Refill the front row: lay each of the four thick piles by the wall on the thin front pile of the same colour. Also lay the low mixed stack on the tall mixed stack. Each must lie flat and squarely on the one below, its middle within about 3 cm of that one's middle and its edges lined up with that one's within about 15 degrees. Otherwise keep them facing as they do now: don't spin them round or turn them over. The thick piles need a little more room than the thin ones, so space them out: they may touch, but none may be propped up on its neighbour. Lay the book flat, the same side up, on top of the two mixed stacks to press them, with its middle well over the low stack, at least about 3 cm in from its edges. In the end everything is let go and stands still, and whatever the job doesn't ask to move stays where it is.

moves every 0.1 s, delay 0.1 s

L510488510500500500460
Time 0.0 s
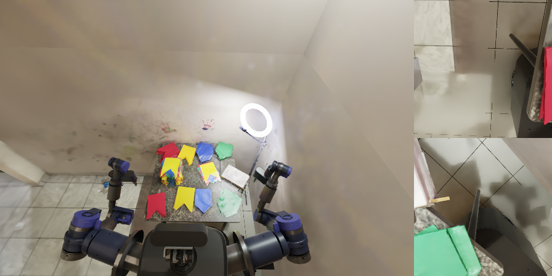C551 R601799378500600502570502428090e586786322 L360799379497600499600503500090e356785325

L520476519500500500460
L523471523501500500460
L523471523501500500460
L523471523501501500461
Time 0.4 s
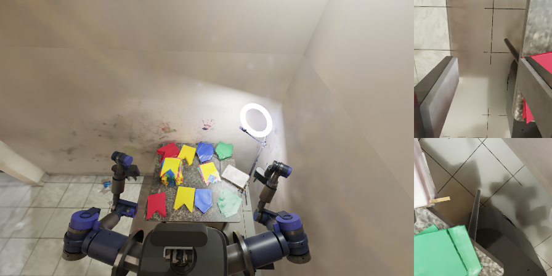C551 R601799378500600502570502428090e586786322 L368790387498600501600502500031e362780335

L523471523500501500478
L523471523
L523471522501500500500
L513484512e504486515
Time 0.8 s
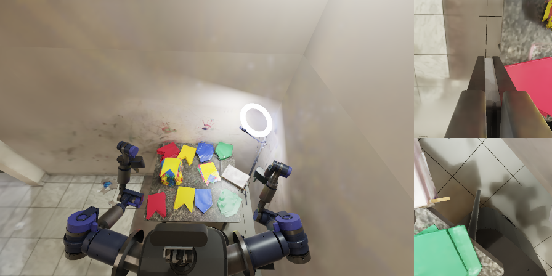C551 R601799378500600502570502428090e586786322 L379775399498600503600502500000e370771348

L503496503e496495504
hold
hold
hold
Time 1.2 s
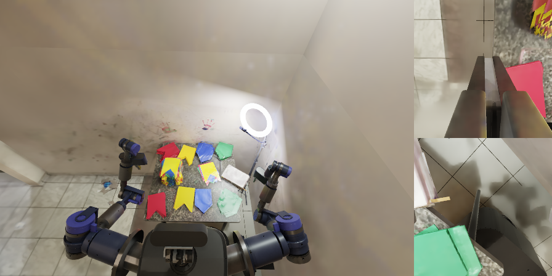C551 R601799378500600502570502428090e586786322 L381774399498600504600502499000e372768351

hold
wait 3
L501501502e501500500
L505504510502499500500e502500500
L510508521504499499500e502500500
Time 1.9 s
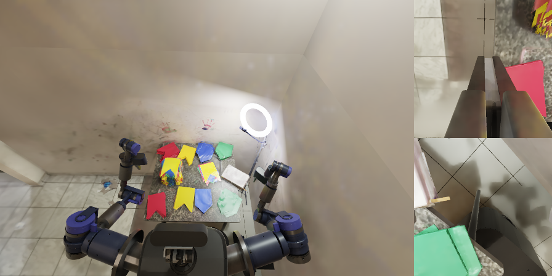C551 R601799378500600502570502428090e586786322 L381775400498600504600502500000e372768351

L514511531506498499500e503500500
L517513539508498499500e504500500
L519515546509498499500e505500500
L520517551510498499500e506500500
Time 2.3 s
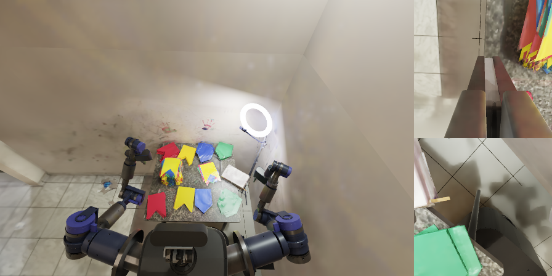C551 R601799378500600502570502428090e586786322 L388780418499599516600500504000e373768351

L521518554512499499500e507500499
L521518556513499499500e507501499
L520518556513499500500e507500500
L519518554513500501500e506500500
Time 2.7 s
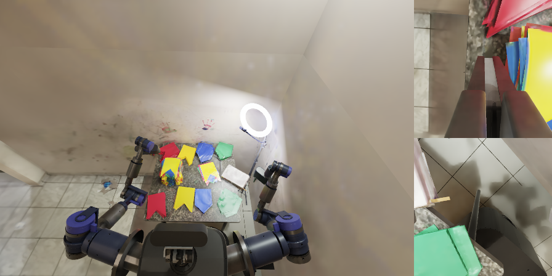C551 R601799378500600502570502428090e586786322 L398788443500594534600498505000e376768351

L518516551513501501500e506500500
L518514547512502501500e507500499
L517513542512502501500e506500499
L516511537511502501500e505500499
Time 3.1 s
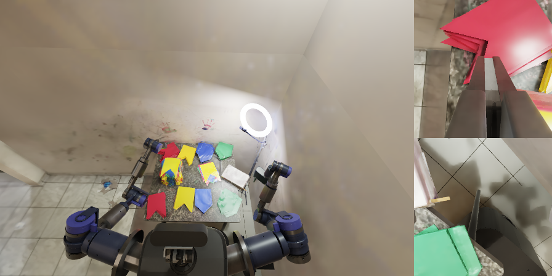C551 R601799378500600502570502428090e586786322 L405794461500587550600498503000e378768351

L514509530509503501500e505500500
L512507523507503501500e504500499
L508505516505502501500e503500500
L505503509503501501500e502500500
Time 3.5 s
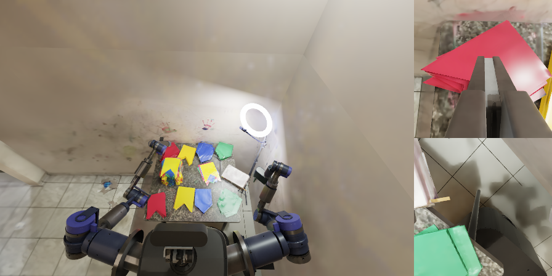C551 R601799378500600502570502428090e586786322 L411798474501579561600499499000e380768350

L502501504e501500500
hold
hold
hold
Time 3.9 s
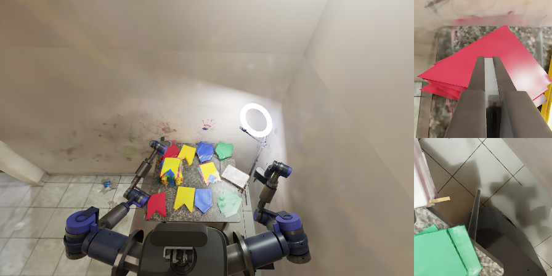C551 R601799378500600502570502428090e586786322 L411798475501579562600500499000e380768351

hold
L501508503e498501500
L503526510501499500500e495499501
L501545515502497500500e492498502
L494555516501496500500e491497503
L488552512501496501500e492496504
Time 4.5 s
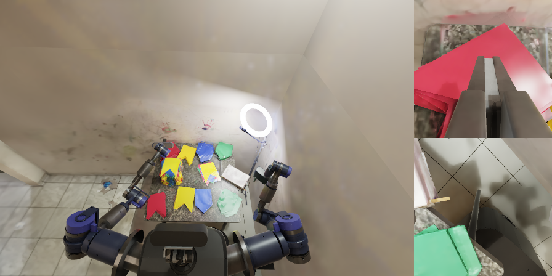C551 R601799378500600502570502428090e586786322 L413812480500577563600499502000e379767351

L489533507e495498502
L495512503e498499501
L499502501
hold
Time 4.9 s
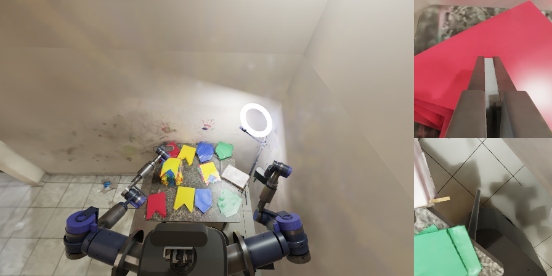C551 R601799378500600502570502428090e586786322 L410824483497577564600500504000e377766352

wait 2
L500502500
L500505500
L500506500
L500506500
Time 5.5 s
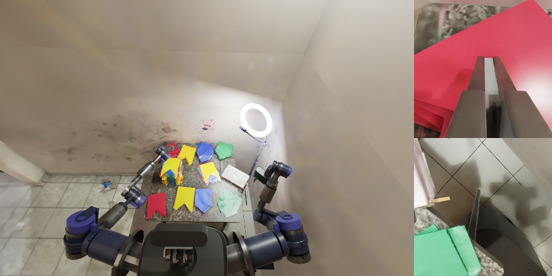C551 R601799378500600502570502428090e586786322 L410825483497577564600500504000e377766352

L500506500
L500506500
L500506500
L500506500
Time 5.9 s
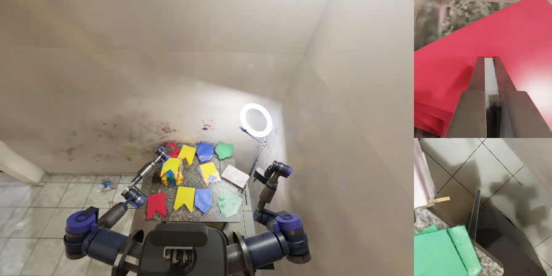C551 R601799378500600502570502428090e586786322 L409827483497577564600500505000e377766352

L501506499
L501506499
L500504500
L500503500
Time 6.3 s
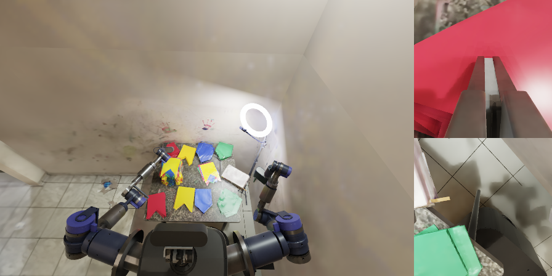C551 R601799378500600502570502428090e586786322 L409829483497576565600500504000e378766352

L500504500
L500504500
L500504499
L500505499
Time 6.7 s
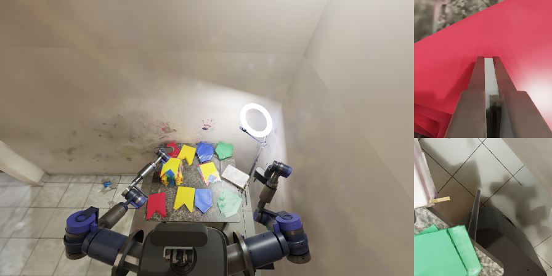C551 R601799378500600502570502428090e586786322 L410829484497576565600500504000e378766352

L500500500
L500500500
L500503499
hold
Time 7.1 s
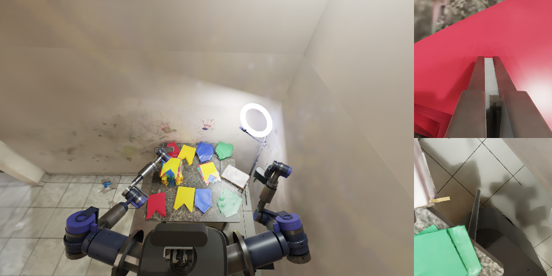C551 R601799378500600502570502428090e586786322 L410829484497576565600500504000e378766352

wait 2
L494502497
L489501495
L489502494
L489503495
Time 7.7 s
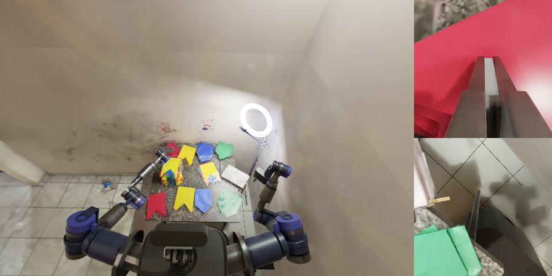C551 R601799378500600502570502428090e586786322 L409829483498576566600499504000e377767351

L489503496
L489502496
L490502496
L492502496
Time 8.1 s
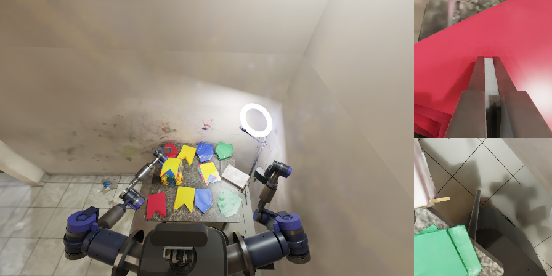C551 R601799378500600502570502428090e586786322 L404829482498575566600499504000e373769349

L492502496
L493503496
L493503497
L494502497
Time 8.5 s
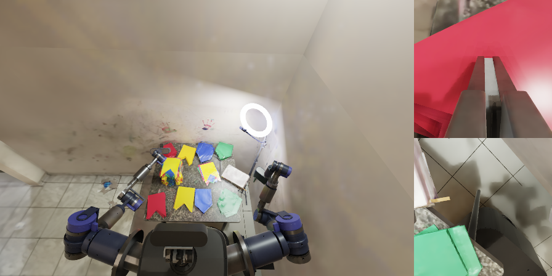C551 R601799378500600502570502428090e586786322 L402829481498575566600499504000e371770348

L494502497
L495502497
L496502496
L497503495
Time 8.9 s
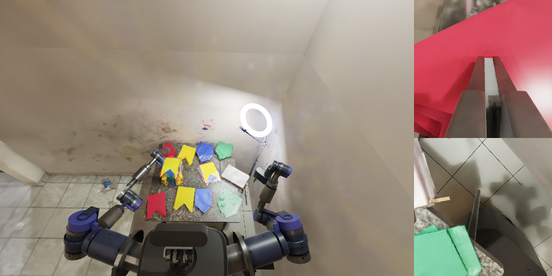C551 R601799378500600502570502428090e586786322 L400829480498575566600499504000e369771347

L498503496
L498502496
L498502496
L497502496
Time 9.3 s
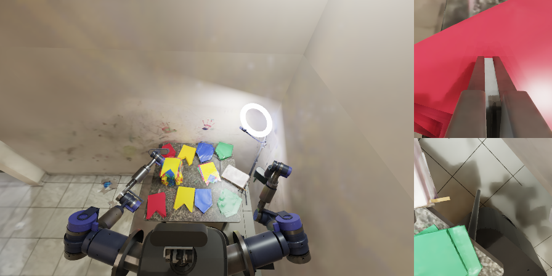C551 R601799378500600502570502428090e586786322 L400829479498575566600499504000e369771346

L497502497
L498503497
L498502496
L498502496
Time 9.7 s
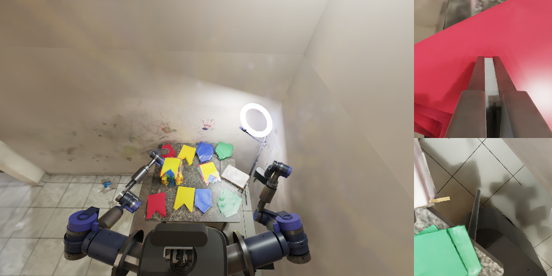C551 R601799378500600502570502428090e586786322 L399829479498575566600499504000e368772346

L497503496
L498502496
L498502497
L498502497
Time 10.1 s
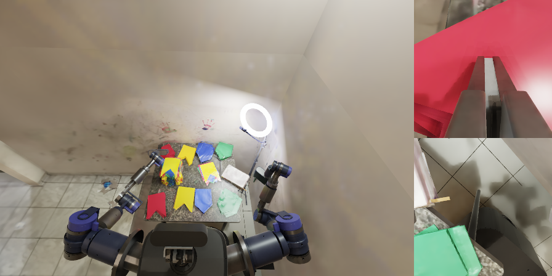C551 R601799378500600502570502428090e586786322 L399829478498575566600499504000e367773345

L498502497
L498502498
L499503498
L499502498
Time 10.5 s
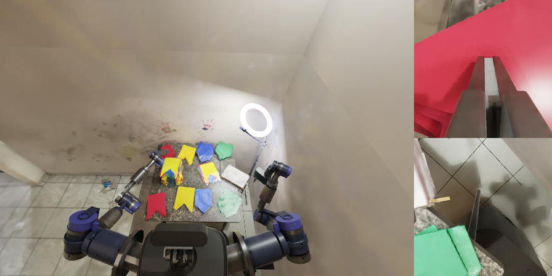C551 R601799378500600502570502428090e586786322 L398829477498576566600499504000e367773345

L499502499
L500500500
hold
L500501499
L500500499
L500499499
L500499500
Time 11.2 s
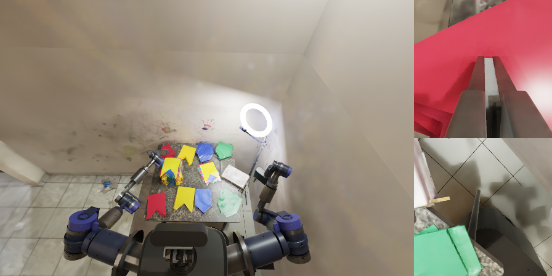C551 R601799378500600502570502428090e586786322 L398829477498576565600499504000e367773345

hold
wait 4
L500488499500500500540
L500475499500500500540
L500471500501500500540
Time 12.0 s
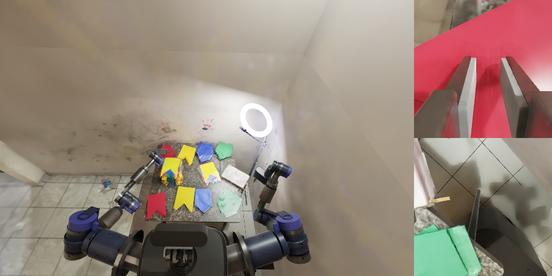C551 R601799378500600502570502428090e586786322 L397826476497577564600500505038e366772345

L499472500501500500540
L500483501500500500531
L500495501500500500511
hold
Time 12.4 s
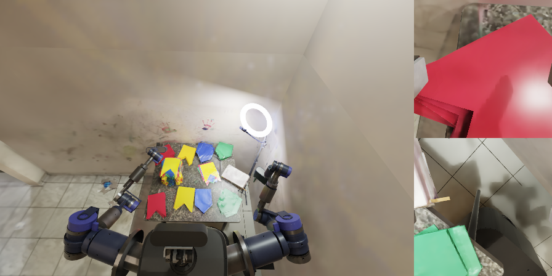C551 R601799378500600502570502428090e586786322 L398818476497576564600500504083e365772346

hold
hold
L499500500500501500500e498499500
L497501498498504500500e493499500
L493501495497507501500e486497501
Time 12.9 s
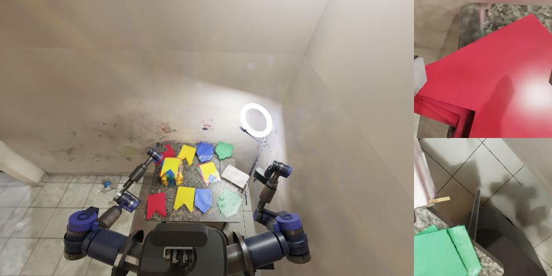C551 R601799378500600502570502428090e586786322 L397819476499577563600500502084e363771346

L491501493496511501500e479496501
L489501490495514501500e474494501
L489499488495516501500e470493500
L490497485495518501500e468491499
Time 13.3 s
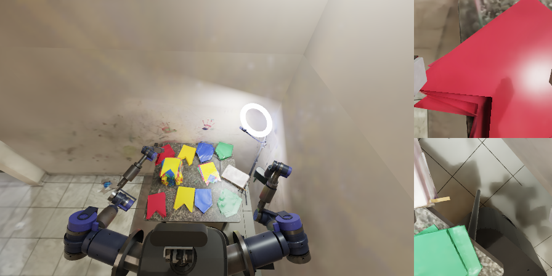C551 R601799378500600502570502428090e586786322 L393818472510581557598502480084e353769347

L492494483496520500500e467490498
L493492481497520500500e467490496
L494490480498520500500e468489495
L496489480499519499500e470489495
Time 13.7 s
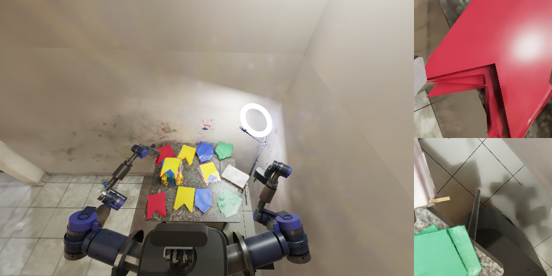C551 R601799378500600502570502428090e586786322 L391815465524584549589502454084e342765346

L498489481500517499500e474490495
L499491483500514499500e478491495
L499493487500510499500e484493496
L499495493500506499500e491496497
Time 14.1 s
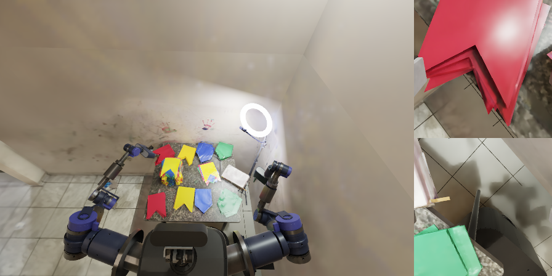C551 R601799378500600502570502428090e586786322 L390811457536584542575501434084e332761344

L500498497e496498499
hold
hold
hold
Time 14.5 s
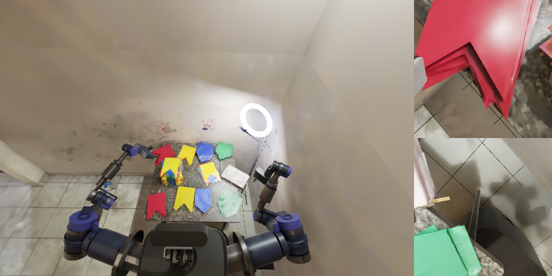C551 R601799378500600502570502428090e586786322 L390811456538584540573500431084e330760344

hold
L500503500500500501500
L501508500498500502500
L502509499497500502500
L502508500
L501508500498500502500
